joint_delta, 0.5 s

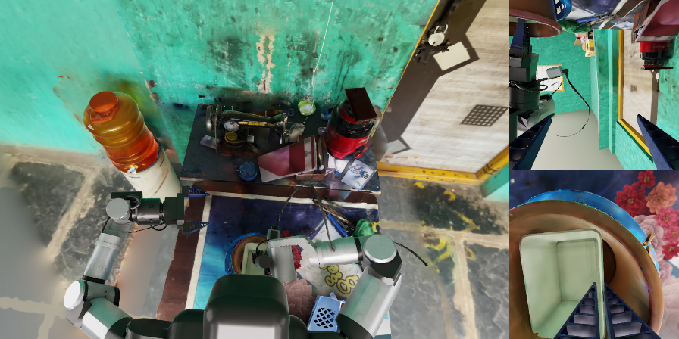R joints -85 -55 81 -131 -65 72 16, 295 -65 114, 26 14 -95, -6 -98 -17, 10. L joints -32 58 -11 -82 135 72 -11, 428 142 288, 17 -95 -24, 99 17 0, 103. Camera 25 -50 1274, 50 3 -87, 4 -100 -1

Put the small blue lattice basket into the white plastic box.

R435361387450245534418501 L500500500500500500500501
